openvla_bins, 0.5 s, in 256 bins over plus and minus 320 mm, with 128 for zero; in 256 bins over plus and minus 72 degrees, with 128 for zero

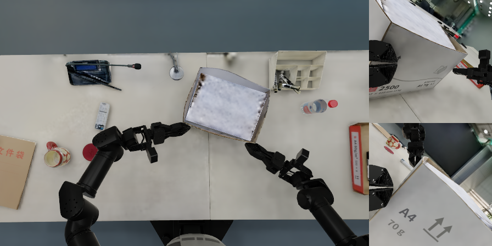R 278 98 1026, -83 -53 20, 51 -53 68, 0. L 15 21 1024, 93 -16 32, -11 72 69, 0. Camera 1172, -1 -3 -100

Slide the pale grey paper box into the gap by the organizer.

130 124 128 128 131 127 0 130 126 128 129 128 127 0
